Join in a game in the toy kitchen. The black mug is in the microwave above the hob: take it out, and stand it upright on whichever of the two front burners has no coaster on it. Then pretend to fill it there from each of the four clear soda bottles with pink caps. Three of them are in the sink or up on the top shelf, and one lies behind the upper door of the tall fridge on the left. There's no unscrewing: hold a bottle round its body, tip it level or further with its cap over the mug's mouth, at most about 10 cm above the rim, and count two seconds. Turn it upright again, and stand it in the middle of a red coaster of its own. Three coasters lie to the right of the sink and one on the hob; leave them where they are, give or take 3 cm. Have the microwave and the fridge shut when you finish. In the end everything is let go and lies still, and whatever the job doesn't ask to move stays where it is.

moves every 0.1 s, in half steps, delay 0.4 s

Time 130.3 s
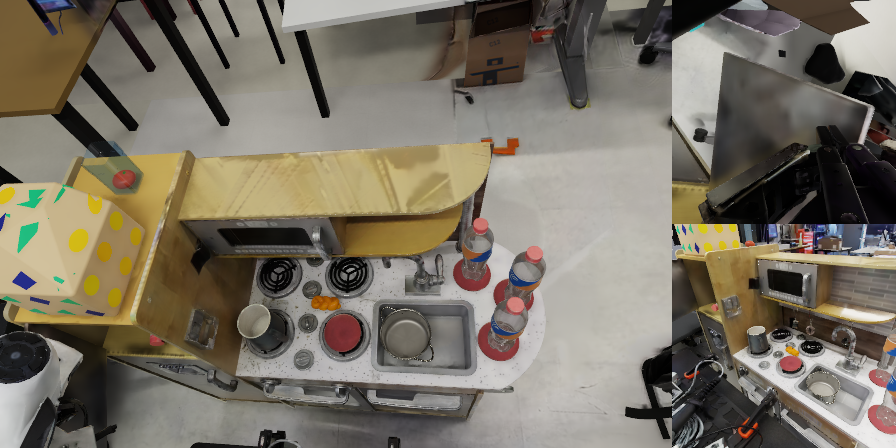C558 R332684272442580484429441460000e427572197

R618464543543540464536
R615458540547544462527
R608458536548544464519
R604460535545544468510
R599464535544542469500
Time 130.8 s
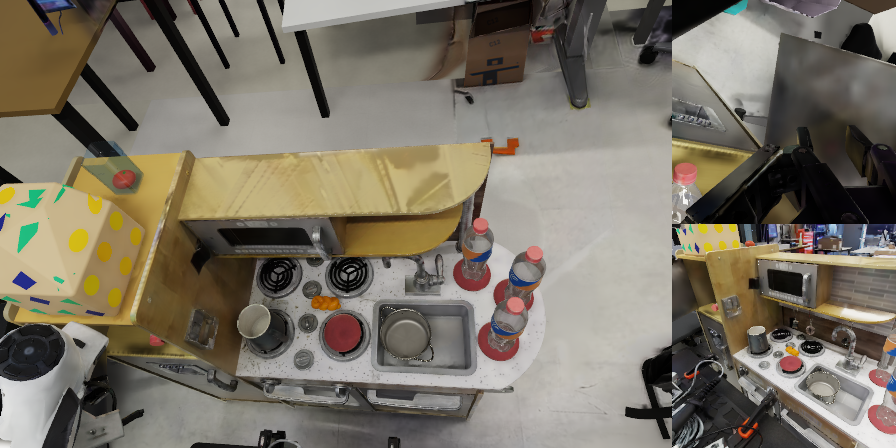C558 R349684283454589502417458462038e432571193

R595466537543540471500
R593472538542536473500
R590476538542534473500
R580494532540528476500
R570512525539524478500
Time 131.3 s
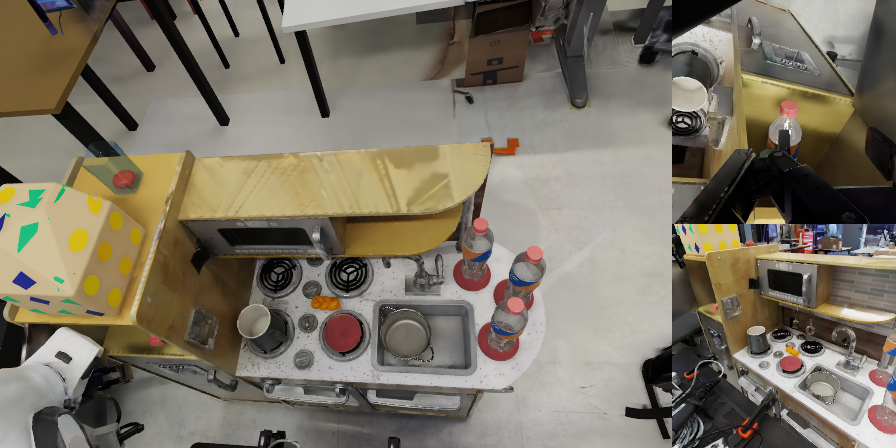C558 R368678294482592536403489478056e436570183

R552542513531512482500
R535564502523502487500
R514592490514492493500e473506554
R497610483506484499500e493506587
R478624478499478504500
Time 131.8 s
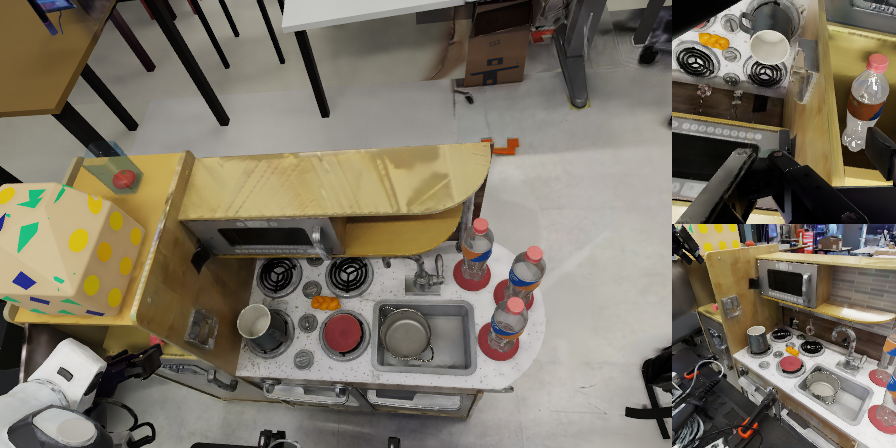C558 R384678302507581558401512495056e431570181

R464628478496474509500
R443628488499474516500
R430628497502478518500
R413614507506484523500
R402602514510488528500
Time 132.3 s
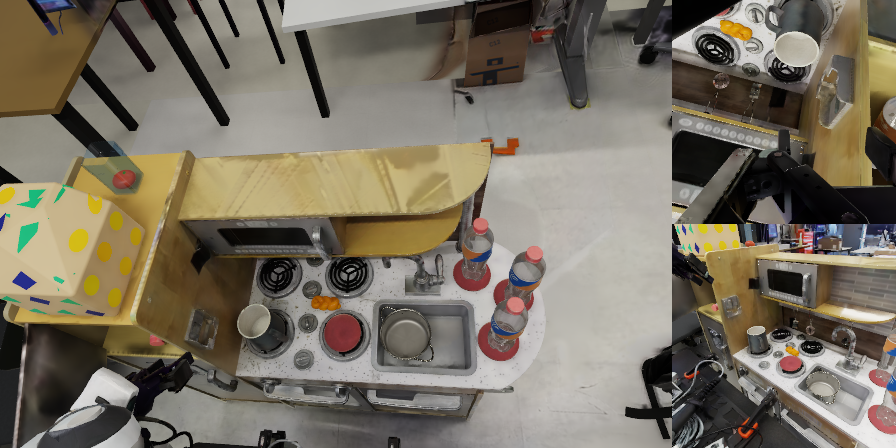C558 R388697300508576564403520488056e430572193

R393580520514492533500
R389564522516496534500
R391546523517500535500
R392534525520502535500
R399526522519502532500
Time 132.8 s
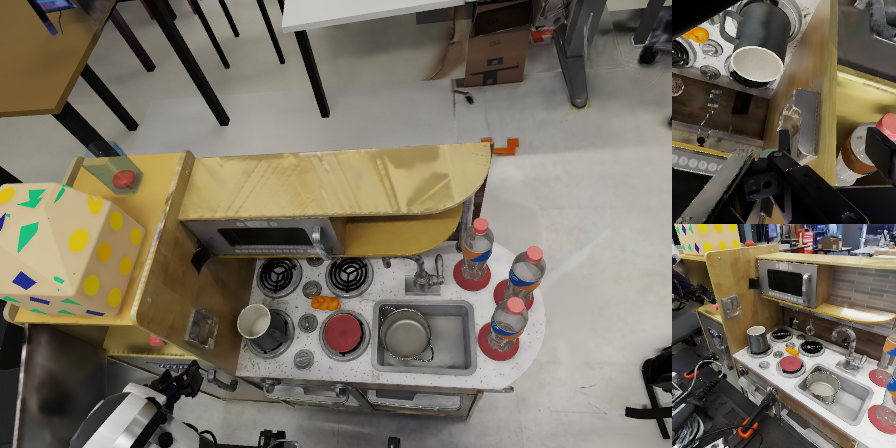C558 R378715303495571570403512480056e438579218

R408522516518502531500
R422518508514500526500
R435516505512500522500
R452514497506498513500
R464512488502496508500e497520519
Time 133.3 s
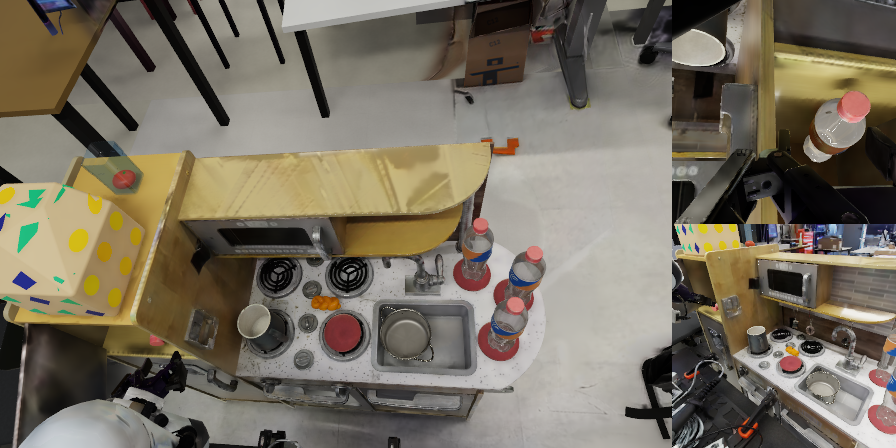C558 R363719311486558580401496485056e440590234

R475510483501494506500e498510511
R479508481499492504500
R483508479499492504500
R484506480498492503500
R489506481498494503500
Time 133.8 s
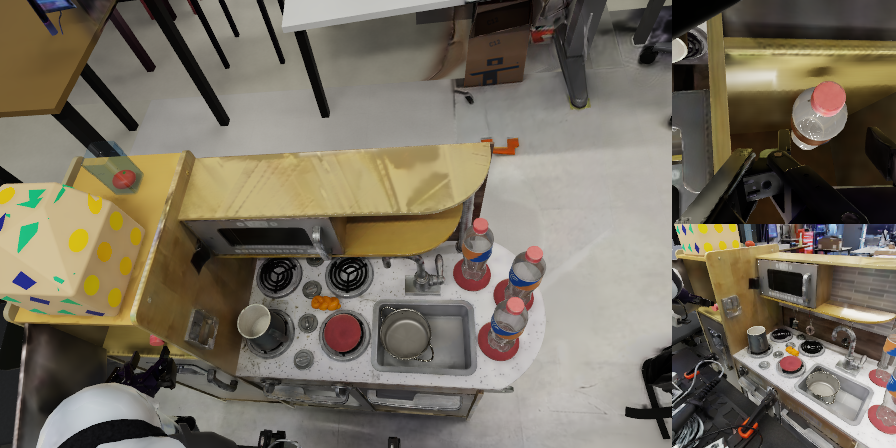C558 R356720314484553584401490488056e439596240

R492506483
R496504485
R499502490
R501500496
hold
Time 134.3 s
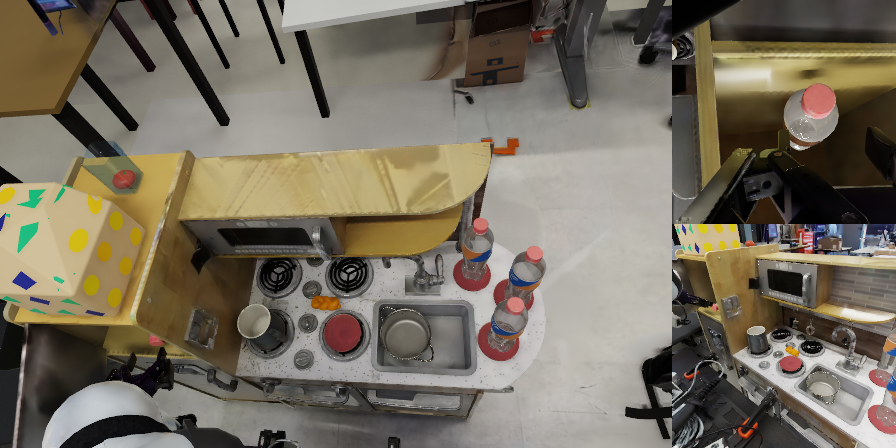C558 R355721313481552583402488485056e439596241

R502496501
R502496501
R502496501
R502496501
R502496501
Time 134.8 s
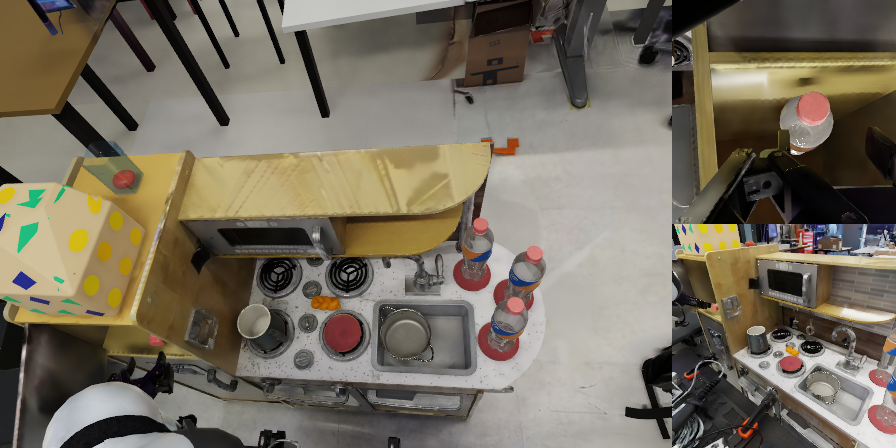C558 R354722312480553583402488484056e439596241

R502496501
R502496501
hold
hold
hold
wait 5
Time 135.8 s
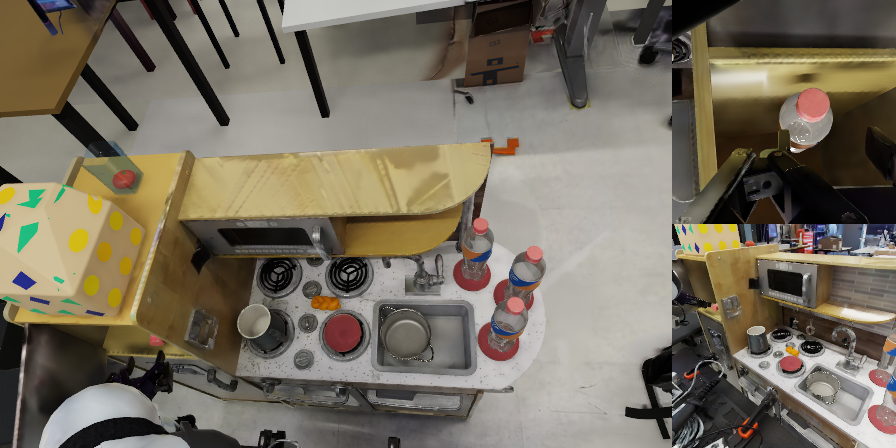C558 R354721312480553583402488484056e439596241

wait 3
R498514518501502498500
R495528533504504498500
R490542551504506498500
R483554565506506499500
R478560569
R475566570
R478562562
R481556554
R485546538
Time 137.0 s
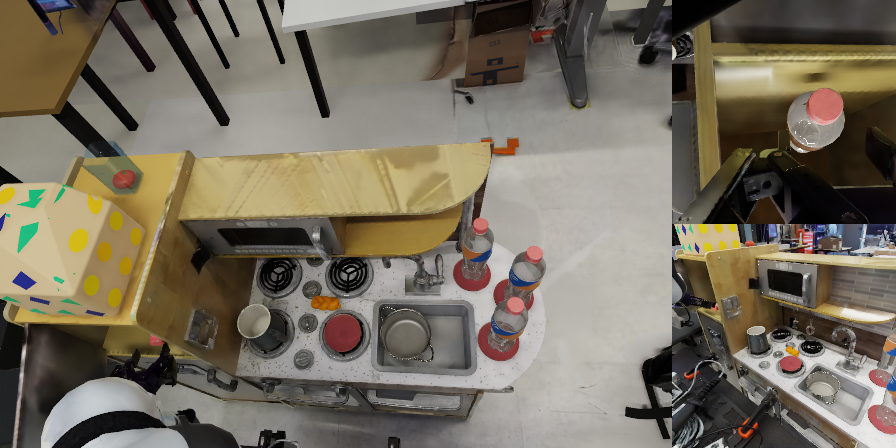C558 R355724318483550585402489486056e437599244

R487536523
R488530514
R491526511
R492524509501498496460
R492524509501498496460
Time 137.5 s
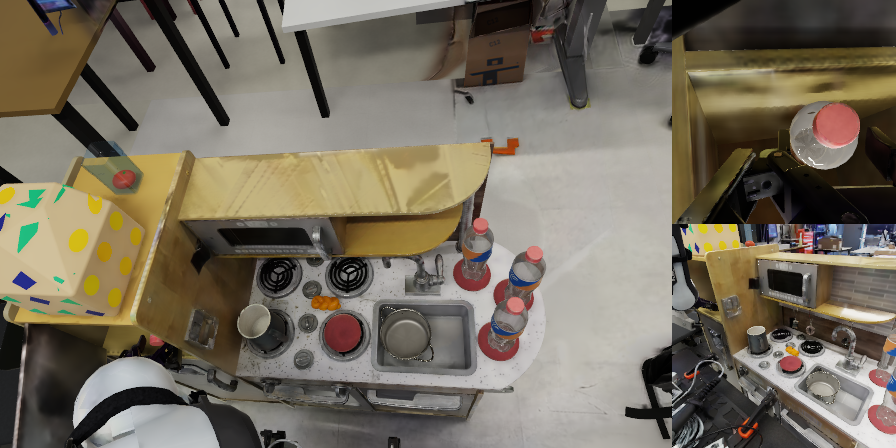C558 R353729326483550585402488488056e436607249

R494524508499498497460
R496518507499500497460
R499510504498500499465
R502506501498502499469
R503506495497502501469
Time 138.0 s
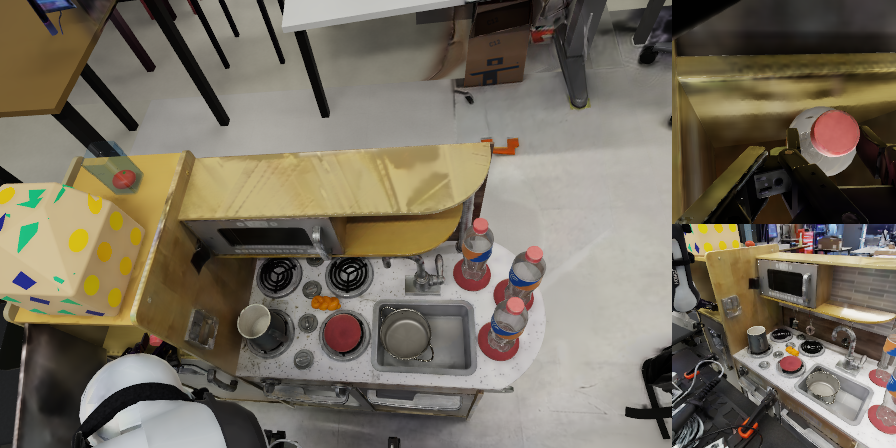C558 R352731327483550585402489487035e436609250

R503506492497502501469
R503506492
R503506492
R502486482
R501468469497500498490
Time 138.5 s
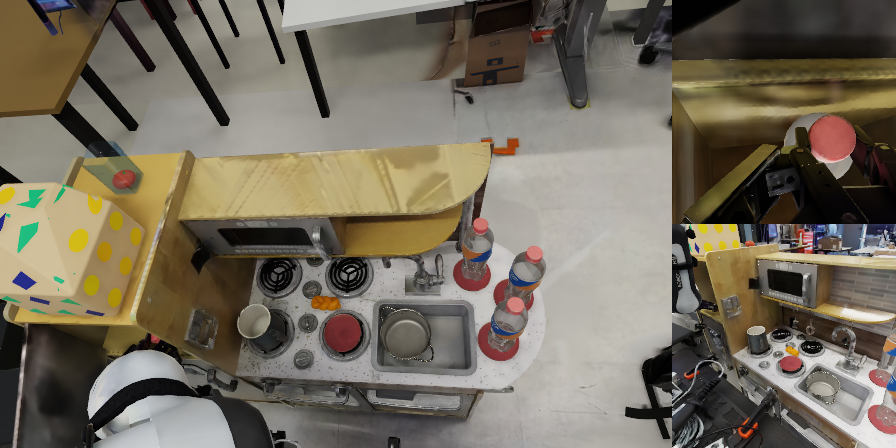C558 R351732328483550585401490487032e437610251

R509452453492494497490
R520438441491486496490
R542418422485474490490
R563402410481466482490
R577386395479460470490
R586380385483460457490
R584378378488462446490
R578380376493464438490
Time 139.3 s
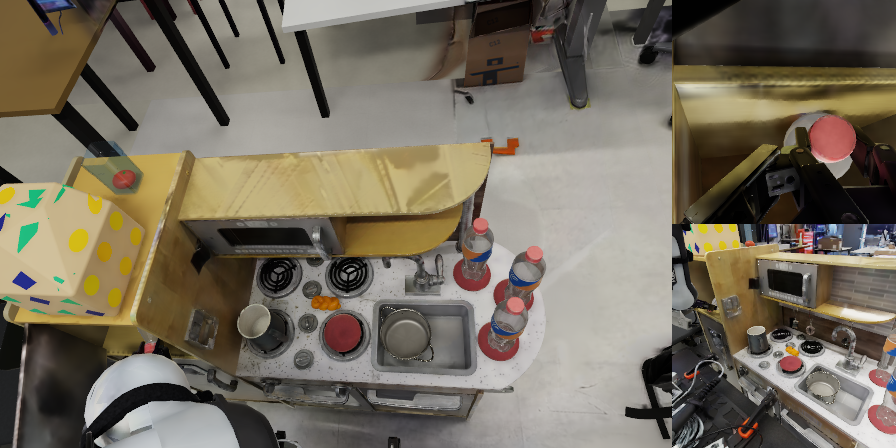C558 R351728318475559577403489477032e440603245

R571388386498470441490
R569396400501474445490
R567408417502482453490
R564420432502486461490
R558432445501492469490
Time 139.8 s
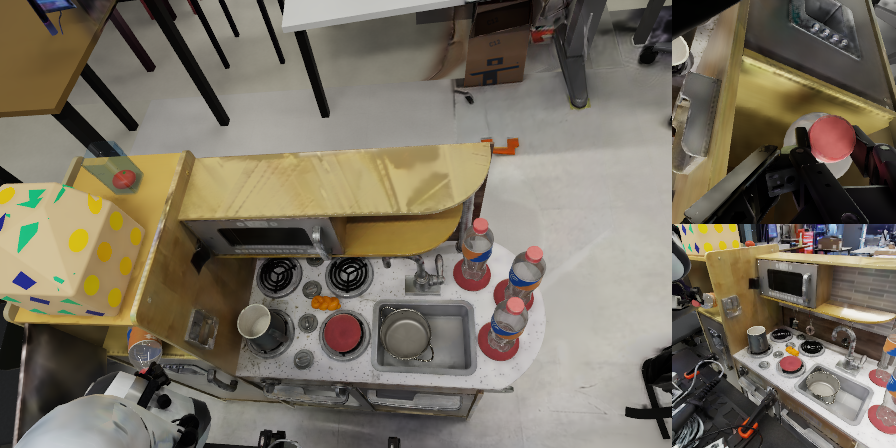C558 R360713299475577559413509452032e439583224

R555442453499494476490
R549448458501498481490
R547452462501498484490
R544452459500500486490
R543450457497500486490
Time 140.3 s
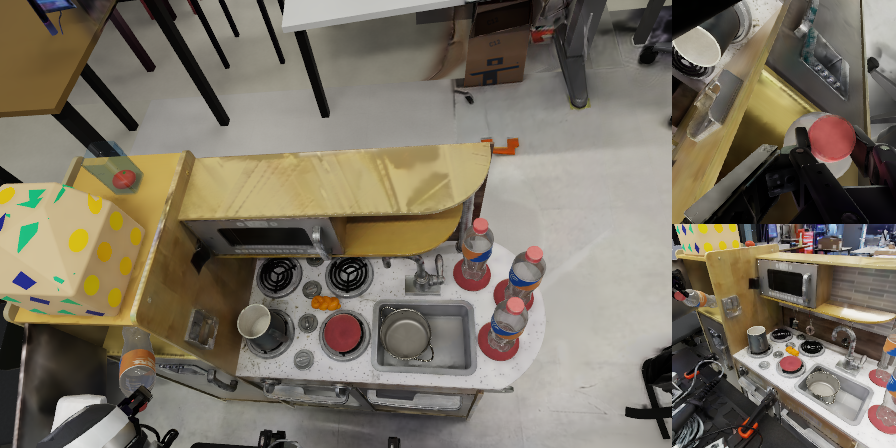C558 R366703286486584552422524441032e431573199

R541446453495504489490
R543444449492506490490
R543442442486512493490
R545442439479518498490
R541444438474526507490
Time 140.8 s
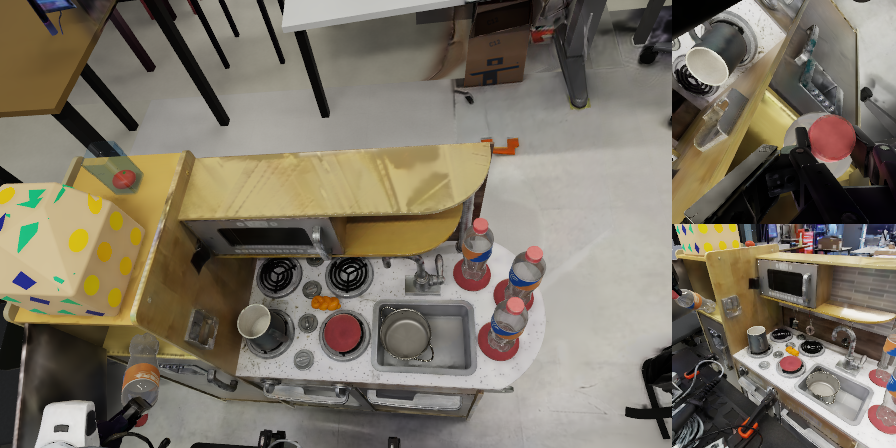C558 R370699279493589545426525438031e430570184

R540448440471532512490
R537454445469536518490
R535458451470540521490
R534462463470542523490
R536464471470546523490
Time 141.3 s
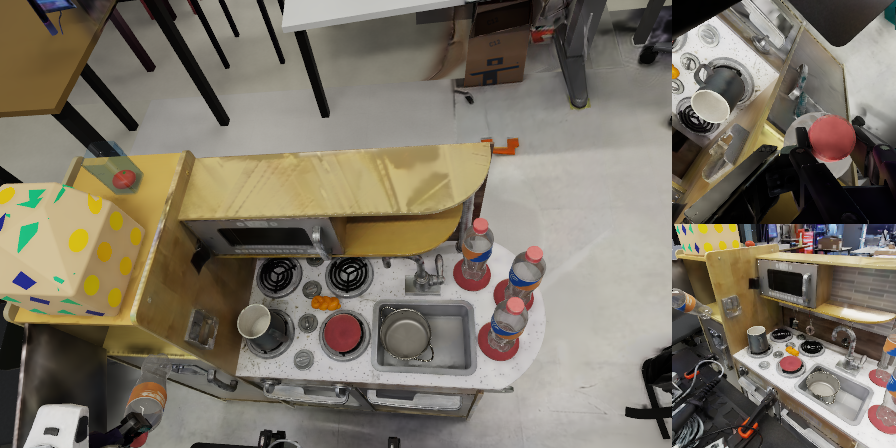C558 R376694270498595530419516443031e438570174

R543466486467552524490
R547468498466556526490
R557472519467562524490
R566476534467568521490
R577482558469572518490
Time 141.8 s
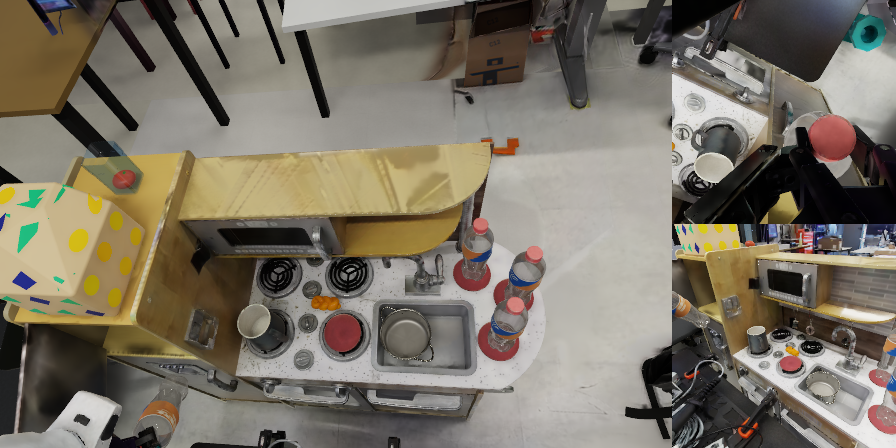C558 R383691263492599510406496466031e445570171

R583490577468576515490
R591498599471578512490
R594504615470580509490
R597508625471580507490
R596512631471580507490
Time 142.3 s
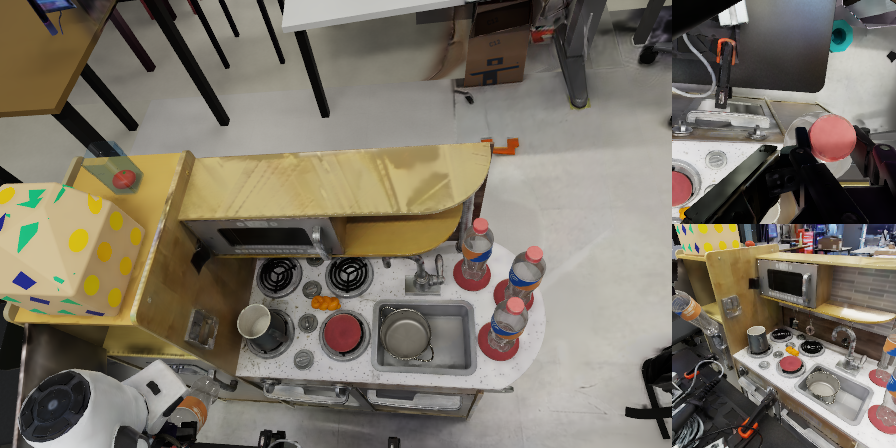C558 R396690270480598496402480505031e447570175

R593516631471580507490
R589518629472580510490
R584520626472580510490
R581520624473580511490
R579520620474580514490
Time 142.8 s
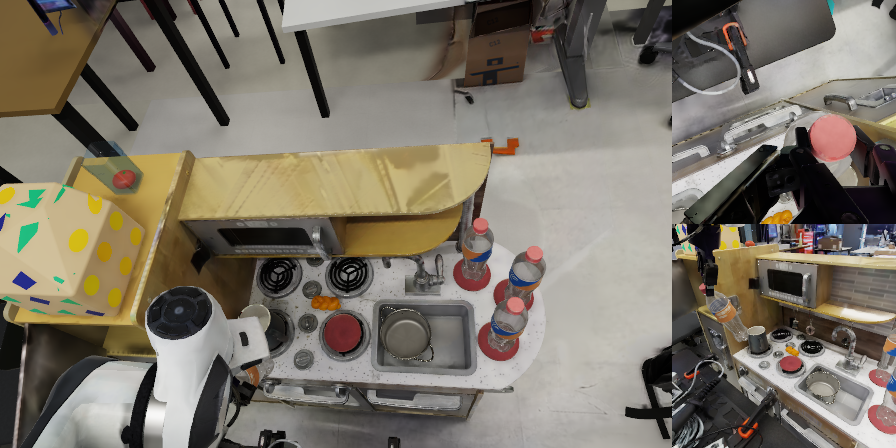C558 R416693290471595492417479552031e442571192

R576522618474580514490
R572522613474580517490
R568524610474580517490
R561522603477576516490
R557520595479572517490
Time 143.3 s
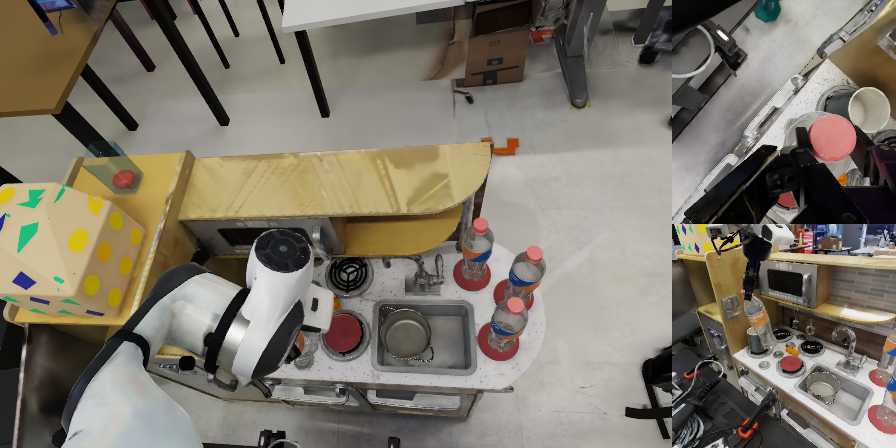C558 R432700311461592494452485586031e440577213

R546514583483562515490
R539508572484554513490
R526514558487544513490
R518522548489536512490
R508526534492526509490
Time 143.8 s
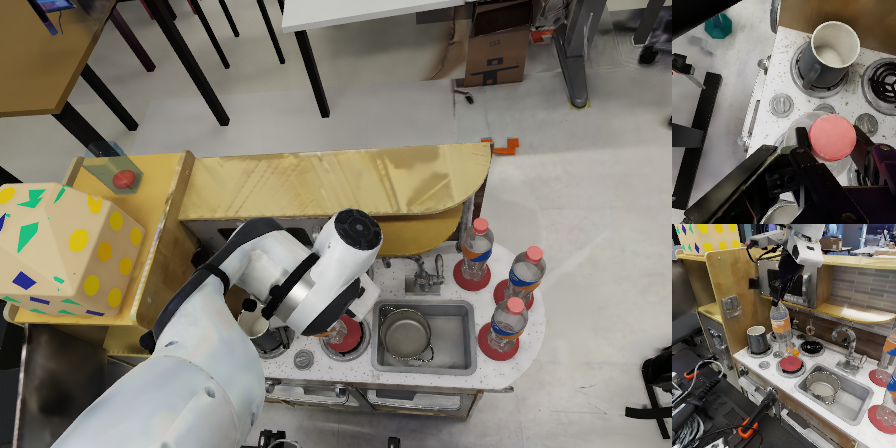C558 R445709327453588503493494600031e441586229

R502526526494518508490
R497508522497514505490
R496490521499512504490
R496476521501512503490
R497472519501512503490
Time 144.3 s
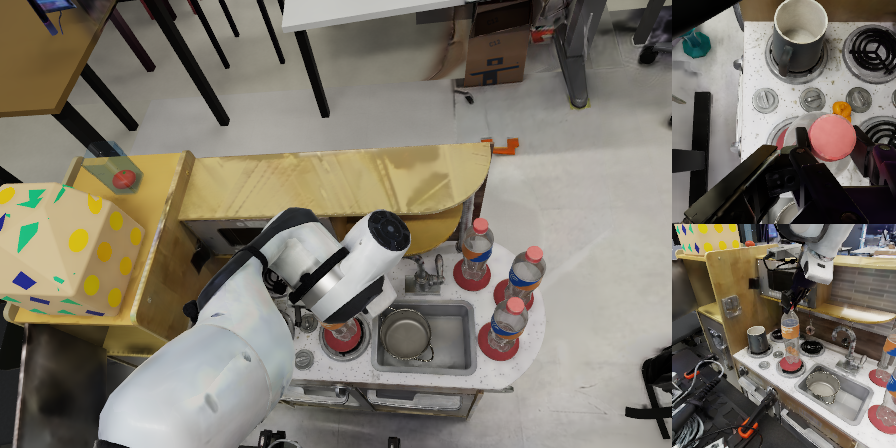C558 R450718333451587505510500599031e443593237

R498474518501512503490
R499474516501512503490
R498476513501508503490
R498480506501506503490
R497484501
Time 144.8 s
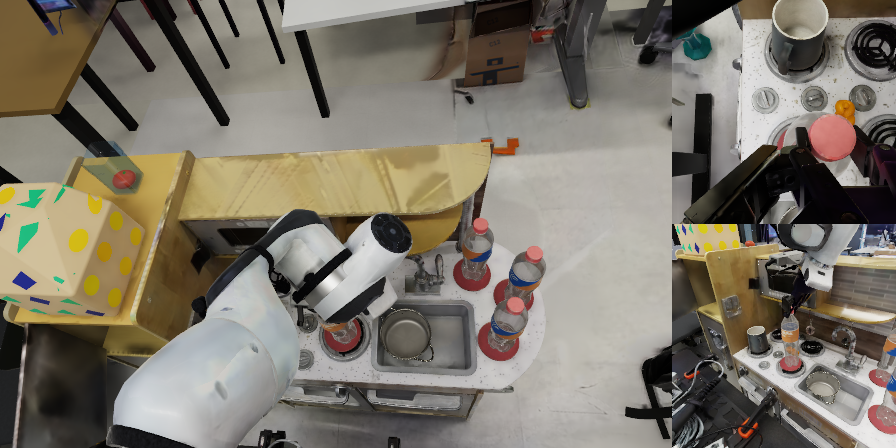C558 R450720334450587505511500599031e443595239

R498488496
R497492493
R497498491
R497500491
R497502491
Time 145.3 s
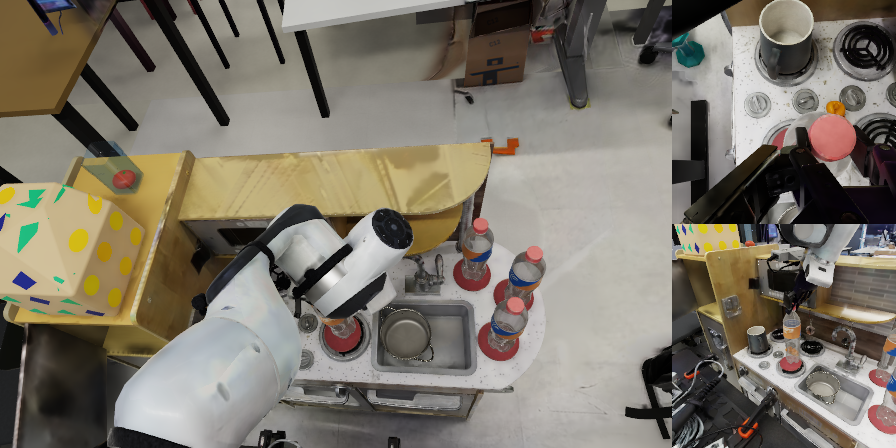C558 R450717336450586508516500599031e444594239

R498502492
R499500494
hold
hold
hold
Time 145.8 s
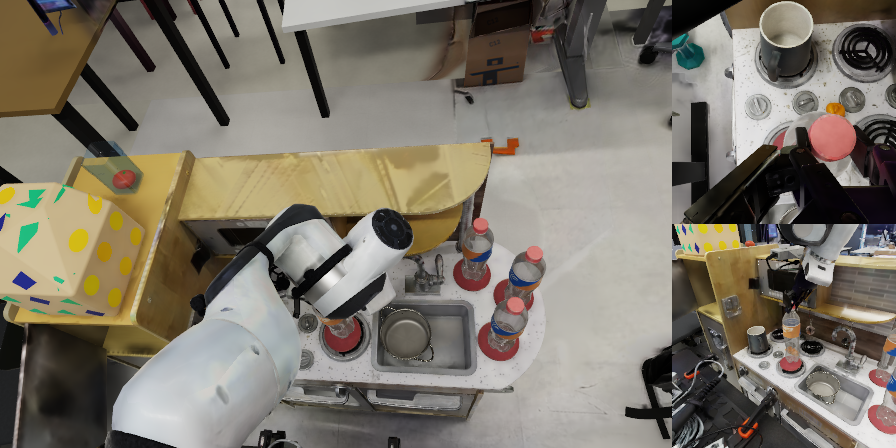C558 R449717336449586508516500599031e444594238

hold
hold
hold
R503510499
R503518499
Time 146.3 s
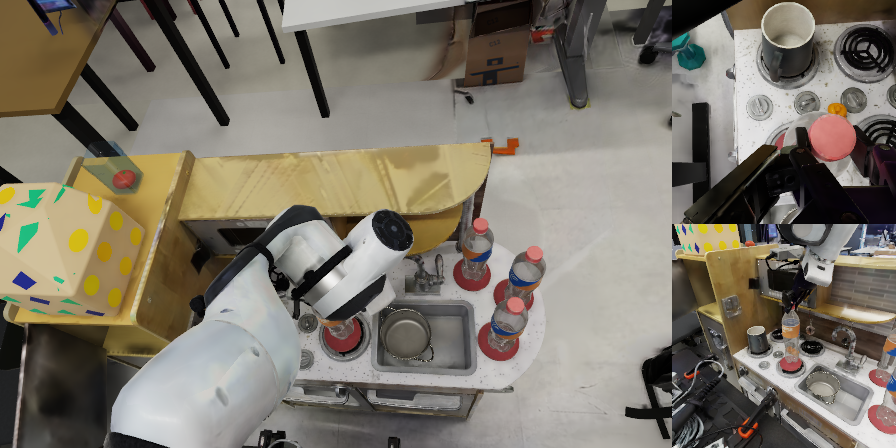C558 R449717335449586508516501599031e444594238

R504526501
R506532502
R508530506
R509526508
R509522511
R508518513
R506516513502500497540
R506518513502500497540
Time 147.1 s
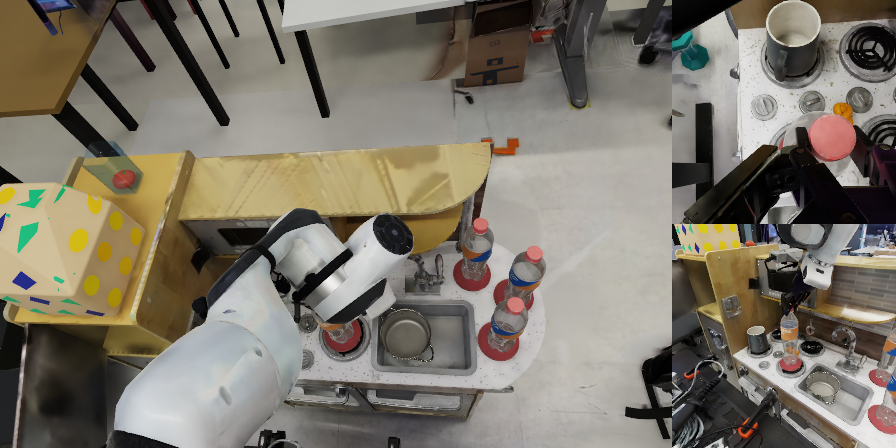C558 R449719334449586507516502599031e444594238

R504516512501500498540
R503514509501500498540
R503508509501500498536
R503504509500500500527
R501500506500500500519
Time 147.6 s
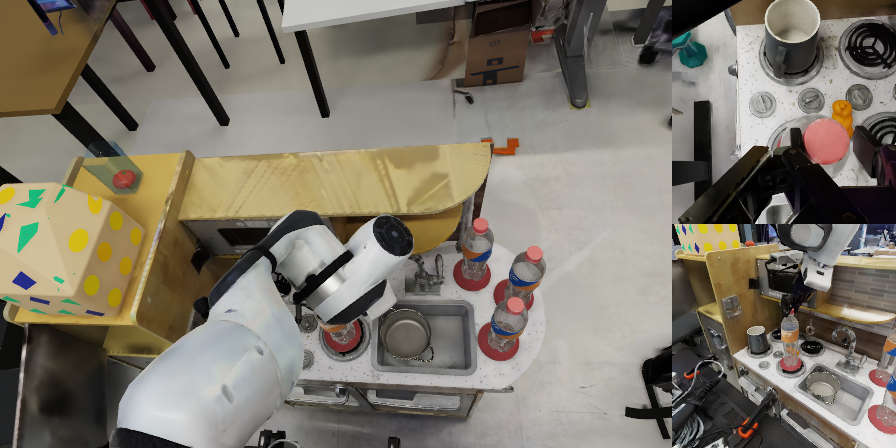C558 R449720334450586507516501599049e444594239

R501498503500500500510
hold
hold
hold
R499498497
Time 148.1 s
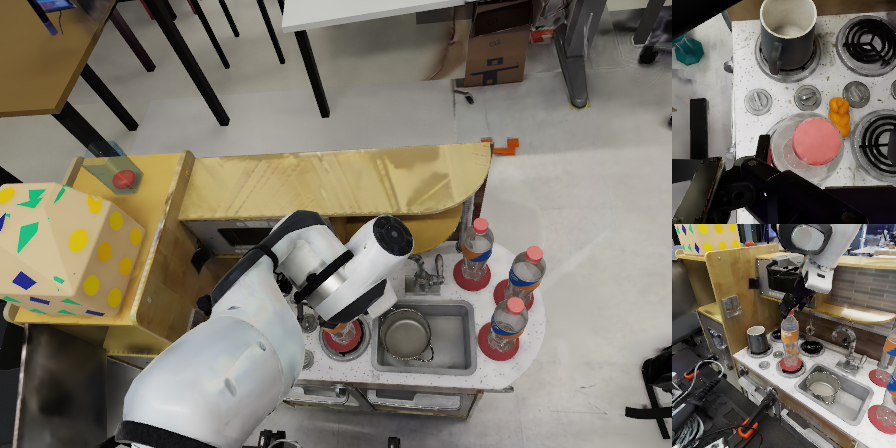C558 R450721336450586508516500599085e444596240

R499498497
R499498497
R499498497
R498498496
R498498496
R498498496
R498498496
R499498497
R499498497
R499498497
R499498497
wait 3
R498498499503502509500
R497500498507504519500
R497500498512508532500
R499504497516508542500
R501508498518510545500
R501512498518510545500
R499516502518512545500
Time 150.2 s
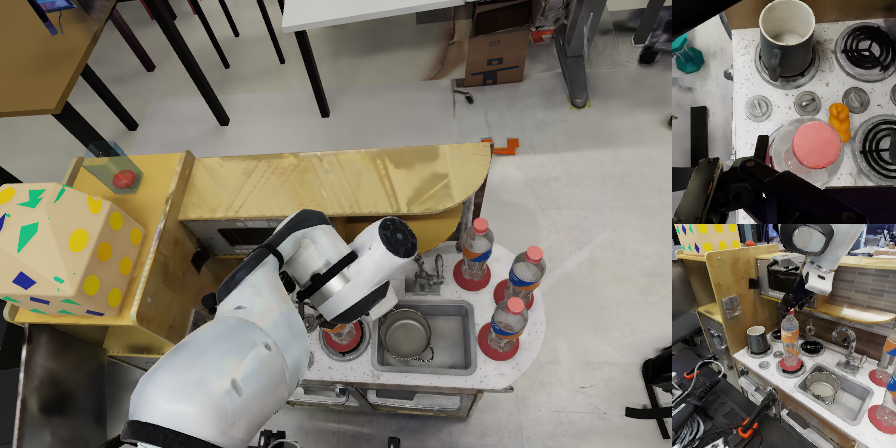C558 R449721336444582510518500598085e447596240

R495518504519512544500
R494518506519512544500
R495518504519510544500
R495518504518512545500
R498520506518512545500
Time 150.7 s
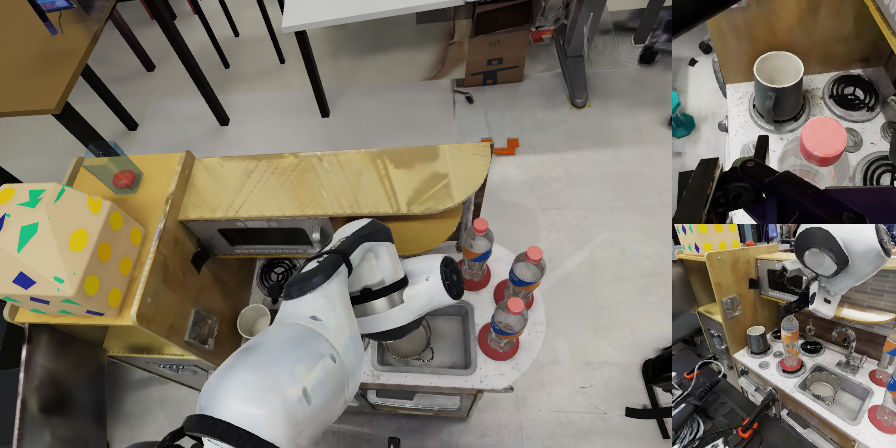C558 R449720334423560522526497596085e457599241

R501520510518512545500e552572527
R502522511518512545500e551578529
R501524513519512544500
R501528513519514544500
R501528513517512540500
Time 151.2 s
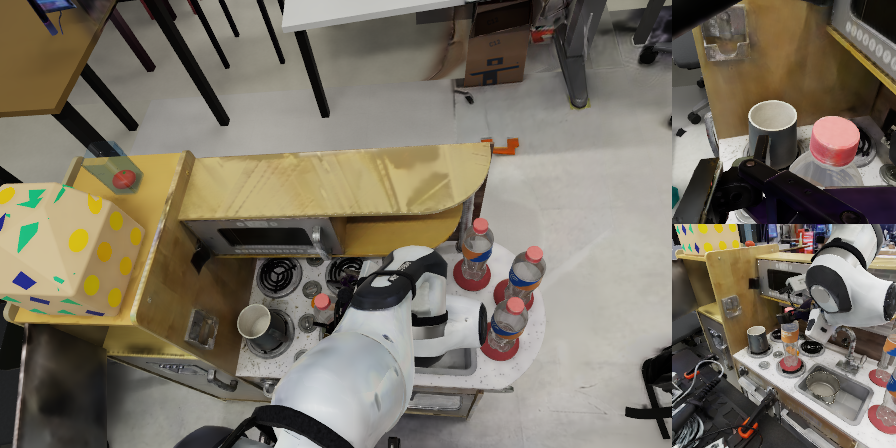C558 R447719333411532534534497594085e468607243

R502528511515512539500
R504526512512510529500
R502526511509508523500
R502524511507504512500
R501522510504502505500
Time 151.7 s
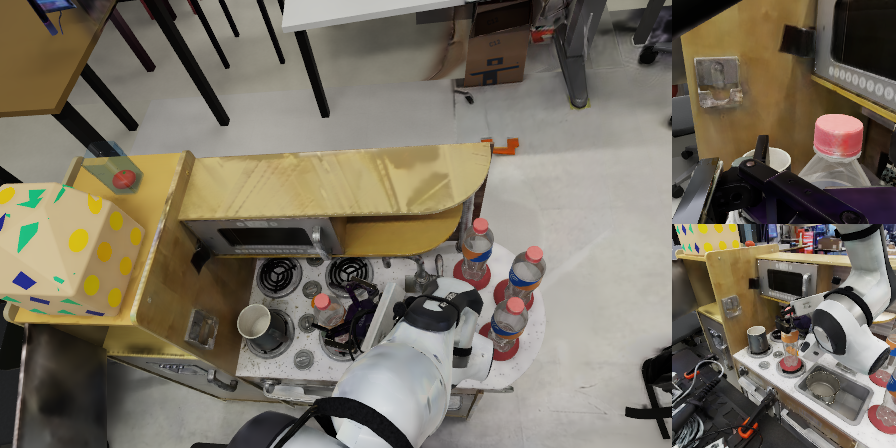C558 R447719333409502542542498591085e476617245

R501520510
R499520509
R500522507
R499522504
R499520502
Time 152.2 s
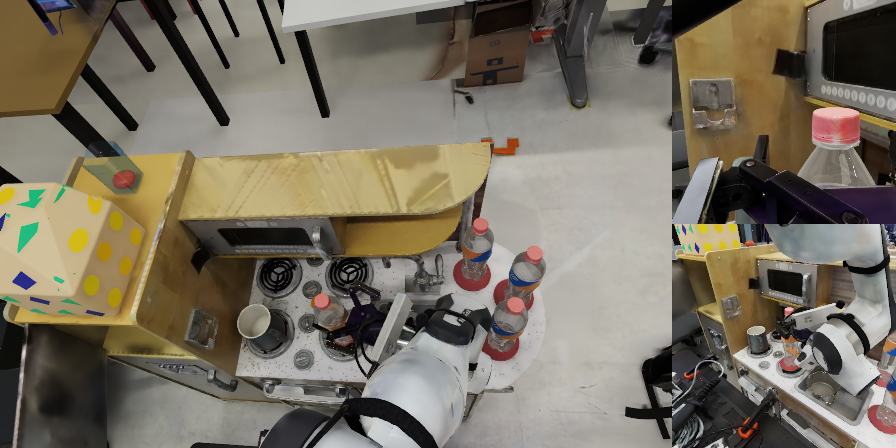C558 R447720334411491544545499590085e480624246

R499514502
R499508502
hold
hold
hold
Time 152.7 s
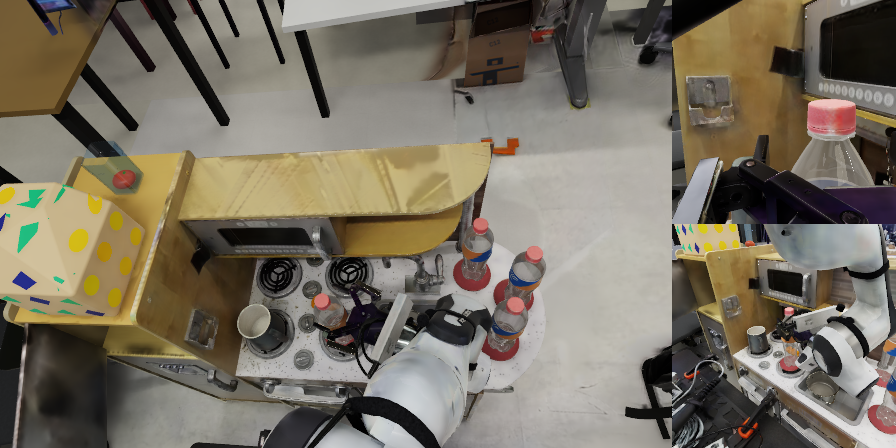C558 R447722334411491545545499589085e480626247

hold
hold
hold
hold
hold
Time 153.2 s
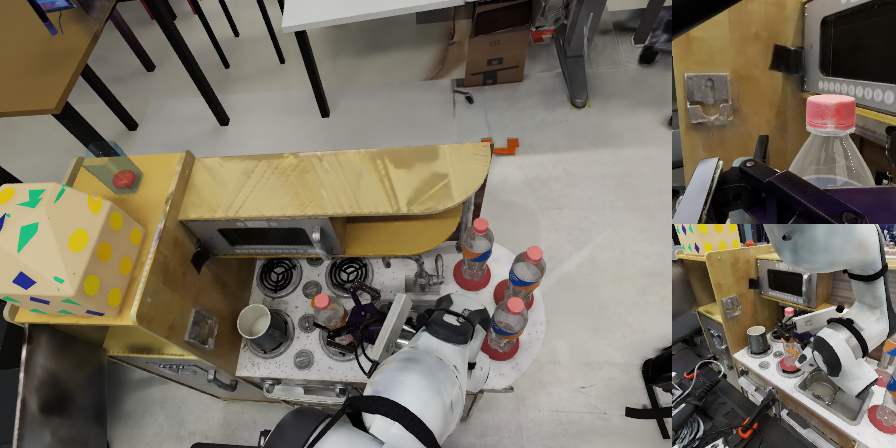C558 R447723335411491545545499589085e480627247

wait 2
R498514499
R498534499
R498554499
R498570499
R499580502
R499584504
R501574506
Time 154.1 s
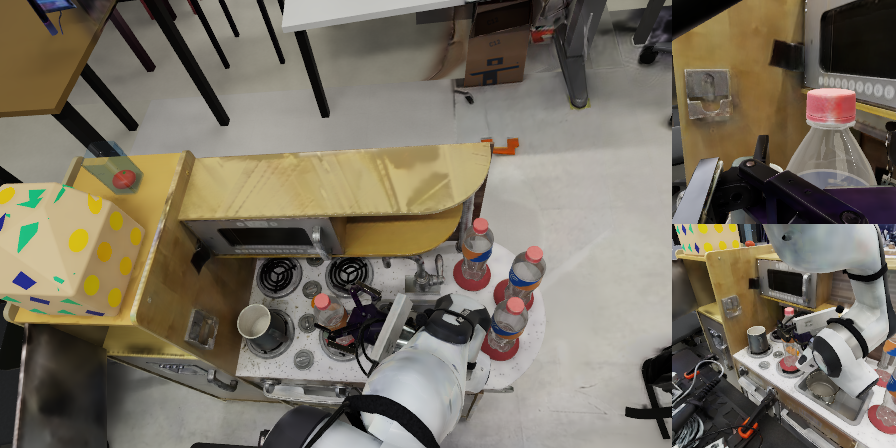C558 R447725334411492545545499589085e480629248

R502564508
R502544508
R502526508
R503514507
R501508506
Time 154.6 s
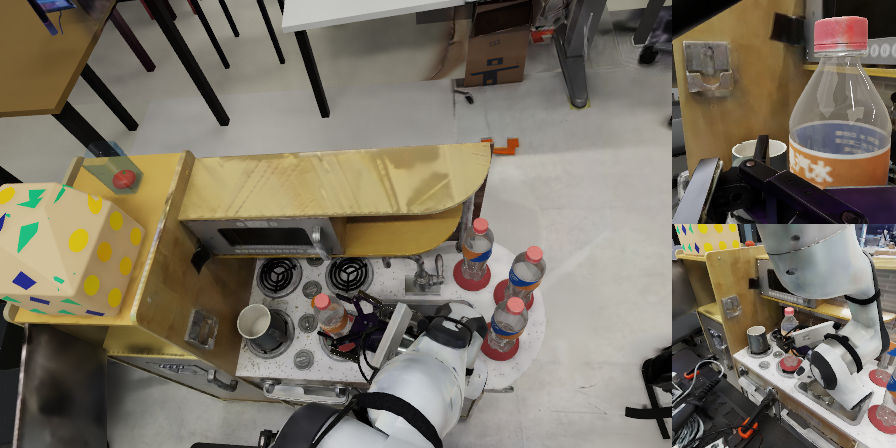C558 R447736334411493545545500589085e481636249

R501508503
R499508502
R499508502502500501460
R497506501501500503460
R497502501501500503460
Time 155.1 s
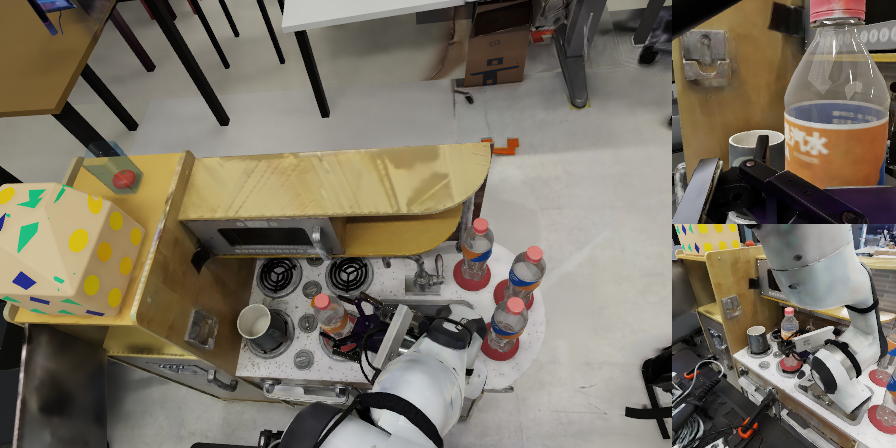C558 R447739335411493545545499589085e481640250

R500498500502500501460
R500496500502500501460
R500496500502500501460
R500496500502500501460
hold
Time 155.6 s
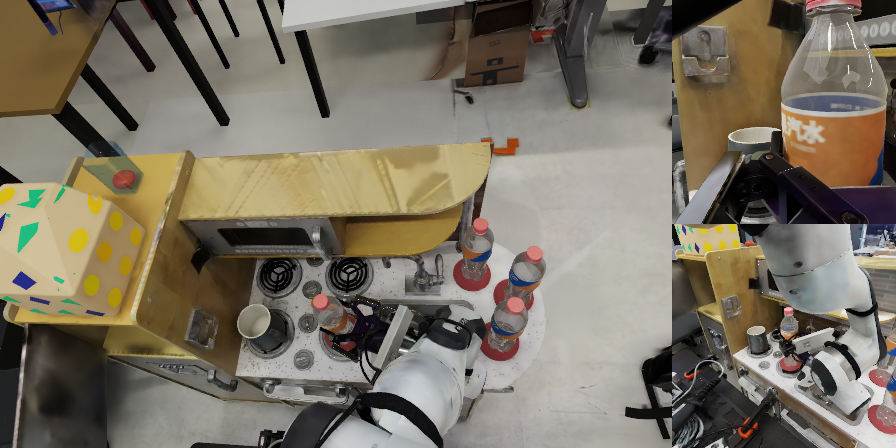C558 R447740335411492545545499589065e481641250

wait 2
R502472501
R503448502
R501432506
R501420510498500496490
R488436507496502485490
R479456503493502474490
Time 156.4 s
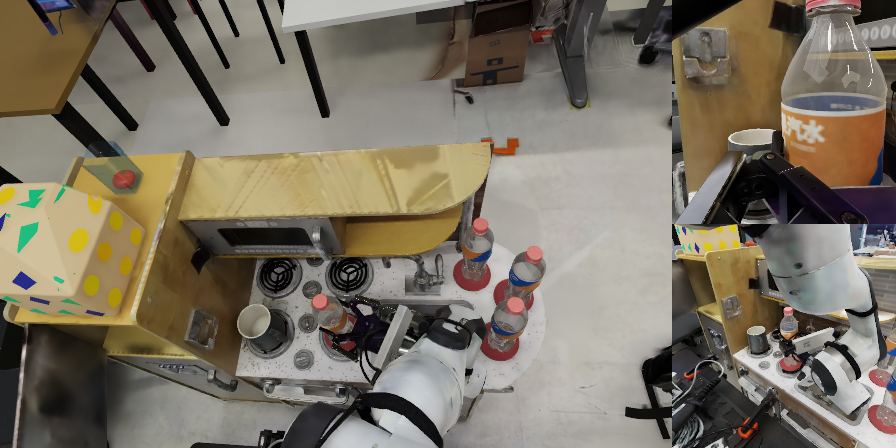C558 R447739335411491544545498589065e481640250

R460484499491504456490
R445500497494506441490
R437508494494506429490
R436508488496506423490
R445506482497506418490
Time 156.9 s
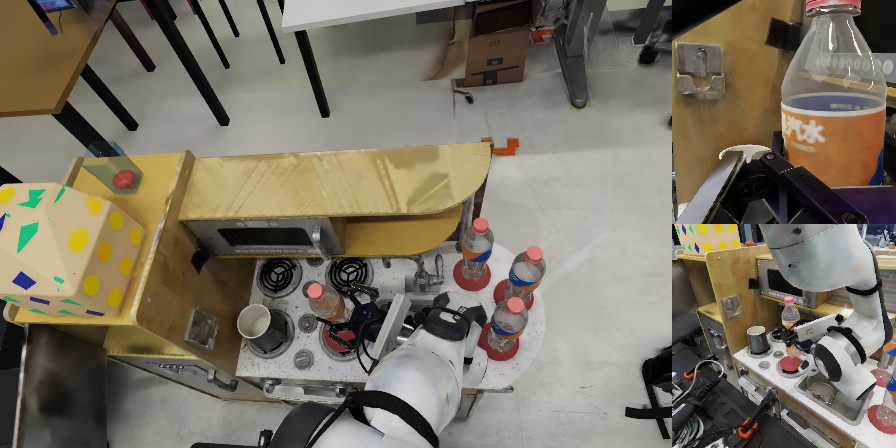C558 R446731339410497544545493589065e477631250

R453504476498508420490
R467504471498510420490
R474504466500510421490
R487504462502512422490
R492502461503512423490
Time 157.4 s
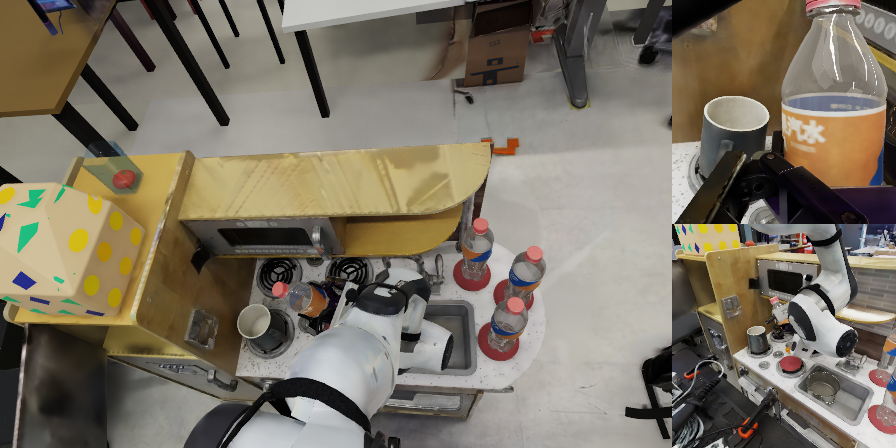C558 R433736343419536547540474588065e462614249

R497502465503510423490
R498502467504508421490
R498500474504504421490
R498498482504500421490
R501496496504496426490
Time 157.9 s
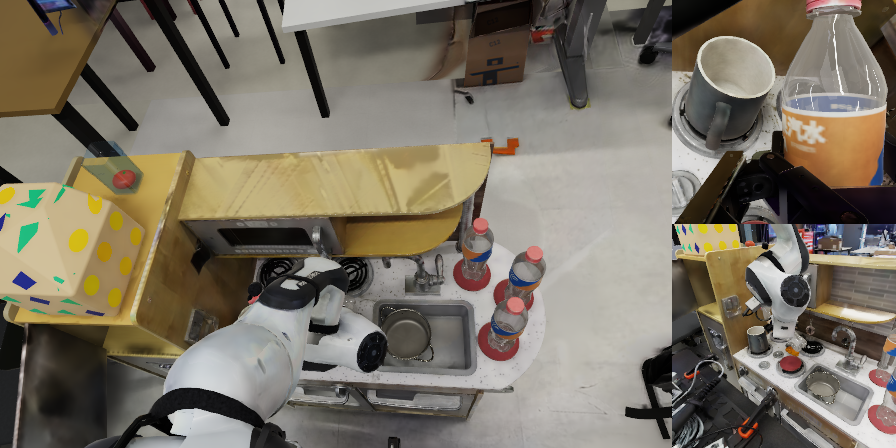C558 R427740343448567553529455584065e443603246

R504498508504492428490
R507504514504490436490
R511508517503490442490
R516510513499492454490
R519508511498494463490
